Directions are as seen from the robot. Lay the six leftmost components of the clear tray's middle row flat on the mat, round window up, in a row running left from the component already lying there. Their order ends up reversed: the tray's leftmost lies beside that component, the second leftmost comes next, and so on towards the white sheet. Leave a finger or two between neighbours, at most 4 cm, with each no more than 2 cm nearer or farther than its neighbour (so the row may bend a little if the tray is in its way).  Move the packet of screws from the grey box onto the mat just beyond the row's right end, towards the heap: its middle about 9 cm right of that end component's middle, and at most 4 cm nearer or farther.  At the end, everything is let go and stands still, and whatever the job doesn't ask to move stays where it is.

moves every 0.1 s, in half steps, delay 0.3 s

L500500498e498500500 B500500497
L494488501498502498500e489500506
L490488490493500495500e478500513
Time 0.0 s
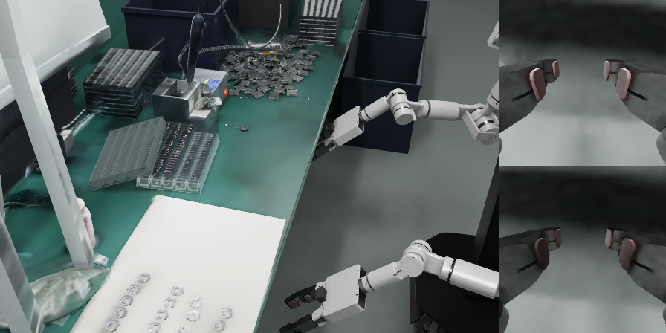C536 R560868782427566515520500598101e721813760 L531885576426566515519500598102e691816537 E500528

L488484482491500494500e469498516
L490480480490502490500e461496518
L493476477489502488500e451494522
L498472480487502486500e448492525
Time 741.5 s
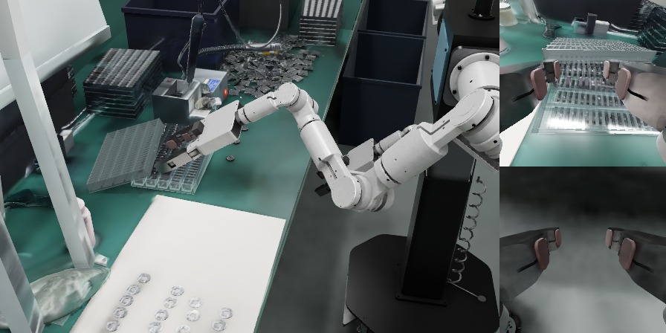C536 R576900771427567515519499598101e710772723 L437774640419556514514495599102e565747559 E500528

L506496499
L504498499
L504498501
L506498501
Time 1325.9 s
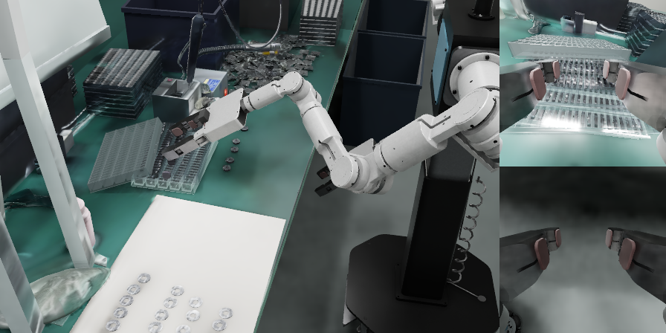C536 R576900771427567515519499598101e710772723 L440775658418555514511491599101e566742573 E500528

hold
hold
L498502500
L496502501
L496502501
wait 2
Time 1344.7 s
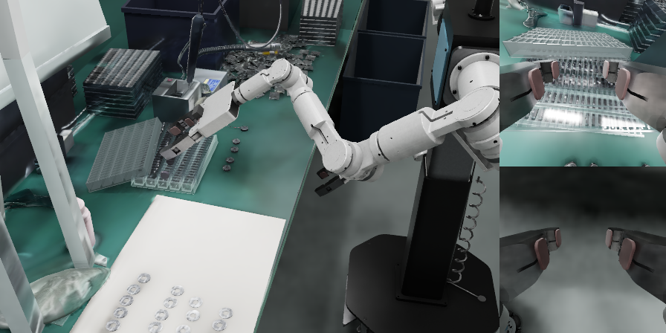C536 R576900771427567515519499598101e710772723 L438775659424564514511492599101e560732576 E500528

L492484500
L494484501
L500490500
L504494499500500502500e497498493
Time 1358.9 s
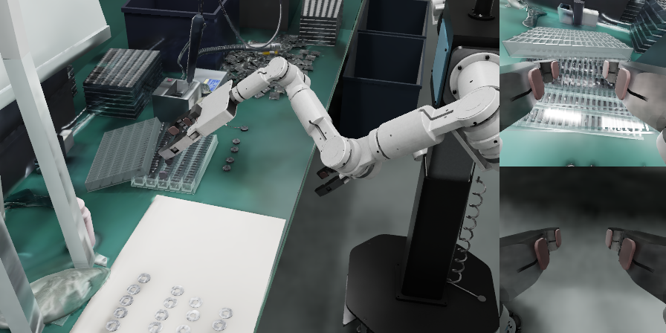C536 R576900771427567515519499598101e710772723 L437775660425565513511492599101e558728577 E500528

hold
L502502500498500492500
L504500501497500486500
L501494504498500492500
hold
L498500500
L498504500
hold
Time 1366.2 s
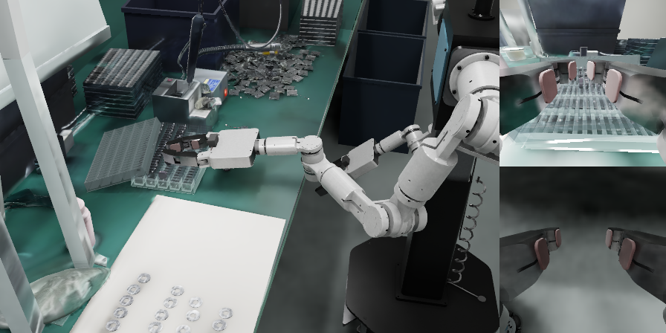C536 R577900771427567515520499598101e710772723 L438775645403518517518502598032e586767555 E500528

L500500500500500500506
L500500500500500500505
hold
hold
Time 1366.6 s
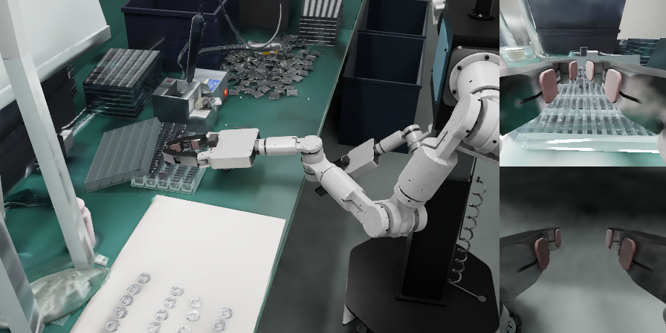C536 R577900771427567515520499598101e710772723 L438775645403518517518502598033e586767555 E500528

hold
hold
L500500500500500500505
hold
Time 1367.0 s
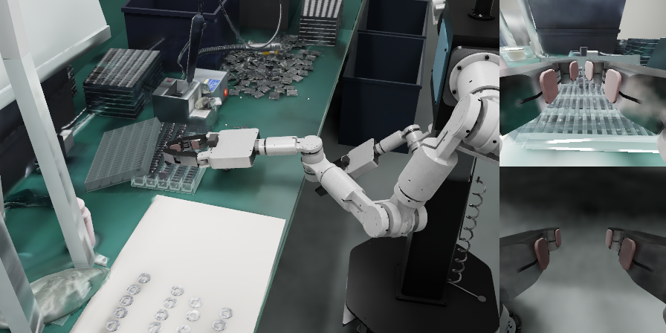C536 R577900771427567515520499598101e710772723 L438775645403518517518502598025e586767555 E500528

hold
hold
hold
L500500500500500500505
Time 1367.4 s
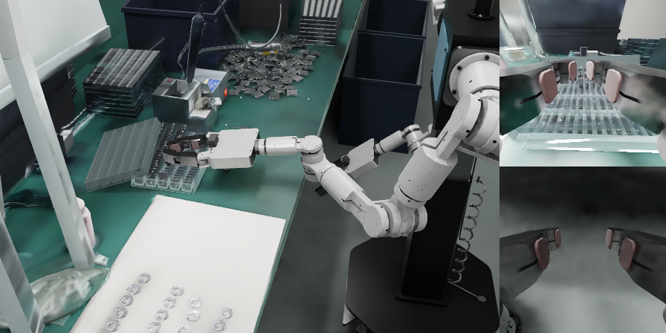C536 R577900771427567515520499598101e710772723 L438775645403518517518502598024e586767555 E500528

hold
hold
hold
hold
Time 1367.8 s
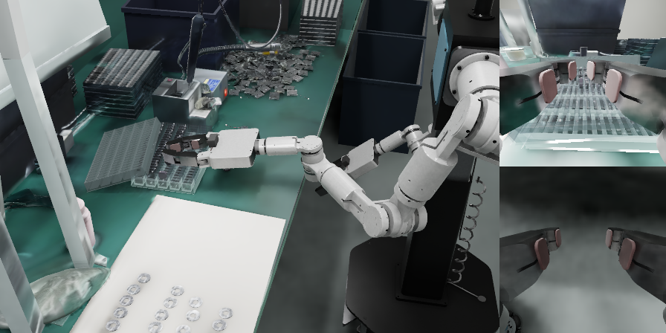C536 R577900771427567515520499598101e710772723 L438775645403518517518502598031e586767555 E500528

L500500500500500500506
L500498500500500500505
hold
hold
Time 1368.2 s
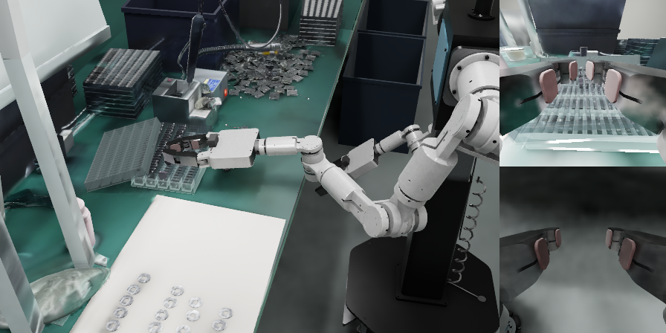C536 R577900771427567515520499598101e710772723 L438775645403518517518502598033e586767555 E500528

hold
L500500500500500500505
hold
hold
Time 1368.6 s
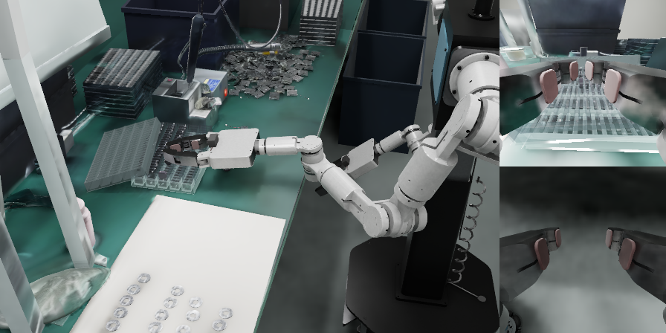C536 R577900771427567515520499598101e710772723 L438775645403518517518502598030e586767555 E500528

hold
hold
L500500500500500500506
L500500500500500500505
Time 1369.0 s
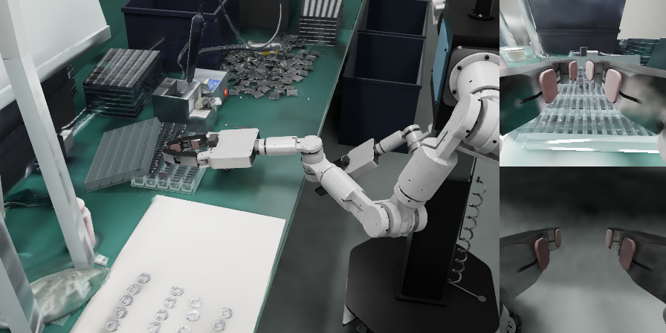C536 R577900771427567515520499598101e710772723 L438775645403518517518502598024e586767555 E500528

hold
hold
hold
L500500500500500500505
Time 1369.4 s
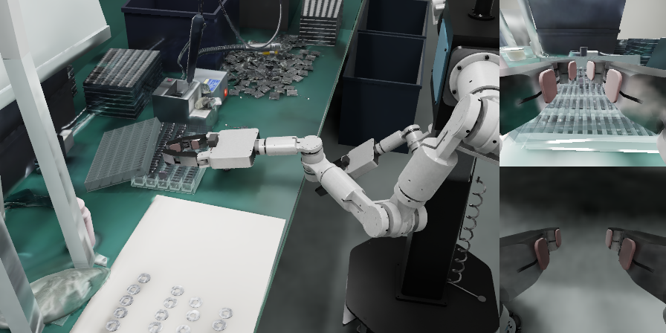C536 R577900771427567515520499598101e710772723 L438775645403518517518502598027e586767555 E500528

L500500500500500500505
hold
hold
hold
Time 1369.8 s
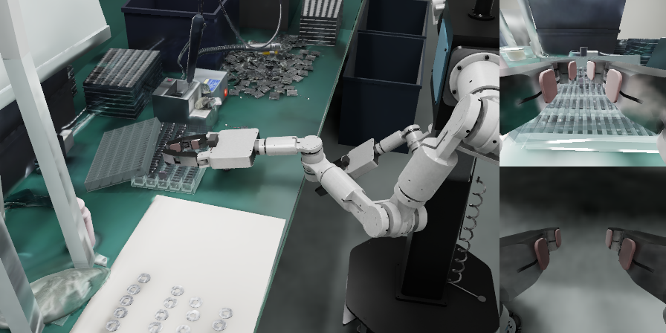C536 R577900771427567515520499598101e710772723 L438775645403518517518502598032e586767555 E500528

L500500500500500500505
L500498500500500500505
L500500500
hold
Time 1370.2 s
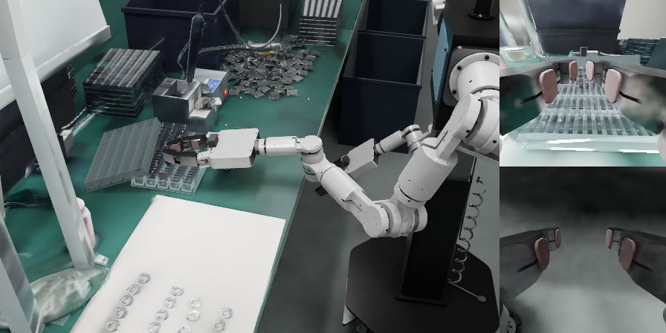C536 R577900771427567515520499598101e710772723 L438775645403518517518502598033e586767555 E500528

hold
L500498500500500500505
L500498500500500500505
hold
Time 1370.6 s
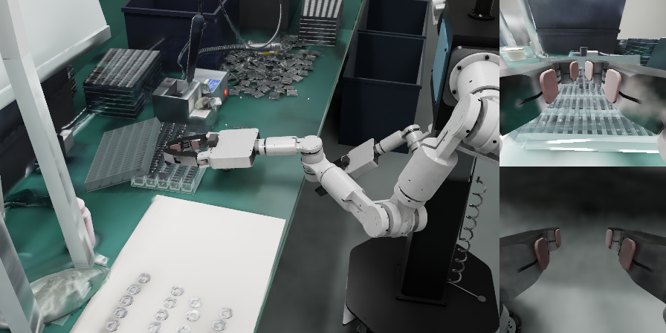C536 R577900771427567515520499598101e710772723 L438775645403518517518502598031e586767555 E500528

hold
L498502498
L498506498500500500505
L498504498500500500505
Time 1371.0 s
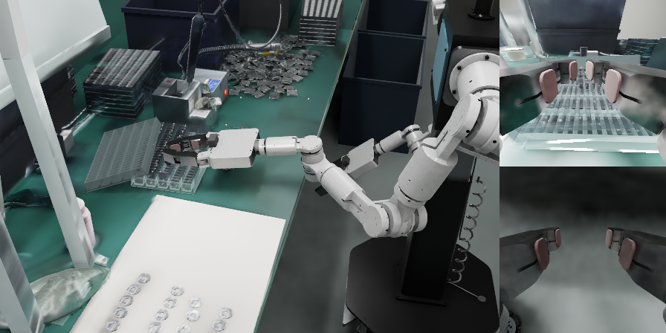C536 R577900771427567515520499598101e710772723 L438775645403518517518502598027e586767555 E500528

L498504498
L498504500
L498504500
L500504500500500500505
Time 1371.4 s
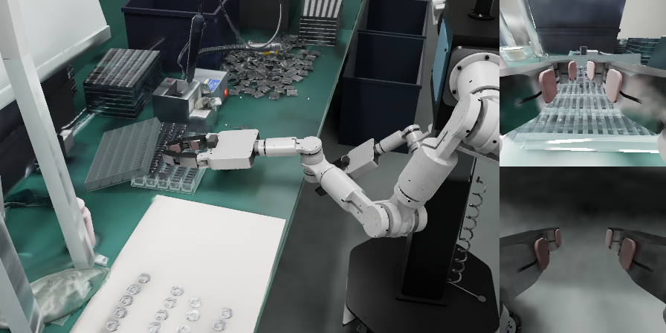C536 R577900771427567515520499598101e710772723 L438776645403518518518502598029e586767555 E500528

L500504500500500500505
L498504500
L498504500
L500504500
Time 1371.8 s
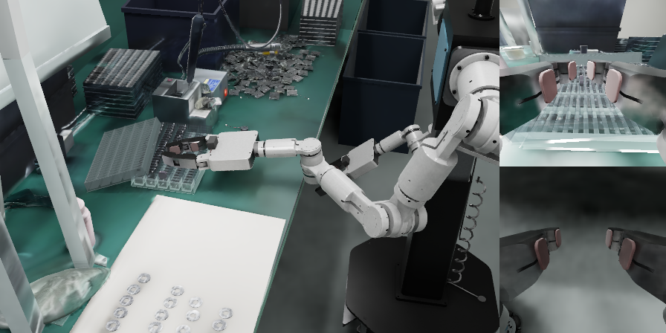C536 R577900771427567515520499598101e710772723 L437777645403518518518502598030e586767555 E500528

L500504500
L498504500
hold
hold
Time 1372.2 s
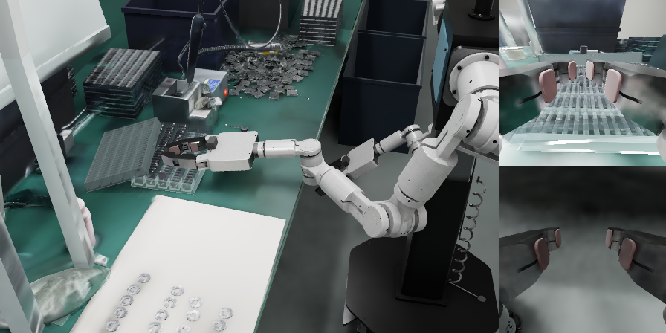C536 R577900771427567515520499598101e710772723 L437777645403517518518503598030e586767555 E500528

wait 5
L502500500
L502498500
hold
L500498500
L498500500500500500492
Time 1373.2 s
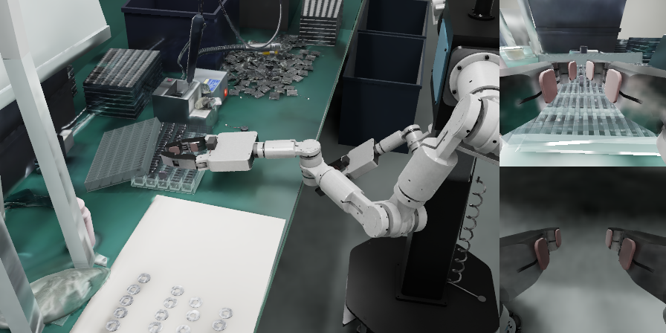C536 R576900771427567515520499598101e710772723 L437777645403517518518502598030e586767555 E500528

L498498502500500500492
L498498500
hold
L498500500
